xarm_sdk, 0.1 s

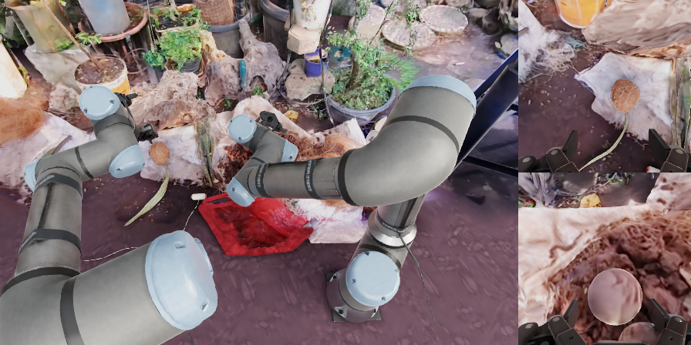R 505 -63 91, 46 -22 -86, -69 -70 -19, 87. L 429 341 223, 37 13 -92, 34 -94 0, 87. Camera -176 -25 942, 56 -2 -83, -4 -100 -1
right.set_servo_cartesian([505.5, -63.2, 91.0, -167.5, -28.3, -50.3])
right.set_gripper_position(848)
left.set_servo_cartesian([428.9, 341.2, 222.8, 179.7, -23.1, 19.9])
left.set_gripper_position(849)

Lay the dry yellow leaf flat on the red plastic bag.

right.set_servo_cartesian([503.6, -62.5, 95.9, -167.5, -28.4, -50.4])
right.set_gripper_position(846)
left.set_servo_cartesian([429.0, 341.3, 222.9, 179.8, -23.1, 19.9])
